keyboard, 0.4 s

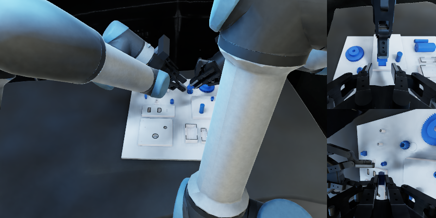R 114 608 690, -67 74 2, 74 67 -2, 11. L 65 613 693, 74 67 -2, -3 0 -100, 36. Camera 723, 0 73 68, 100 0 0

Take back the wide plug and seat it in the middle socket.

R> x11 L> x1
